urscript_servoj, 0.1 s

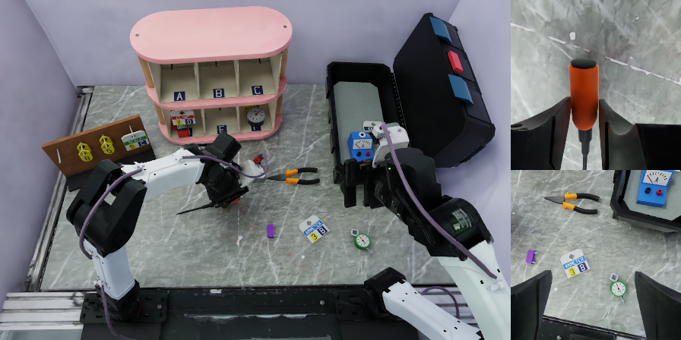R joints 27 43 64 -59 13 10, 201 -233 283, 80 17 -57, 20 -98 0, 79. L joints -38 104 66 -37 11 32, 280 69 38, 12 -34 -93, -95 -32 -1, 25. Camera -185 13 961, 52 -3 -85, -2 -100 2
servoj([0.4762, 0.7541, 1.1244, -1.0274, 0.2310, 0.1678]) # right
rq_move(23) # right
servoj([-0.6623, 1.8096, 1.1585, -0.6418, 0.1921, 0.5539]) # left
rq_move(183) # left

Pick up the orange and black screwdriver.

rq_move(22) # right
servoj([-0.7551, 1.8727, 1.2718, -0.5664, 0.0616, 0.1350]) # left
rq_move(255) # left
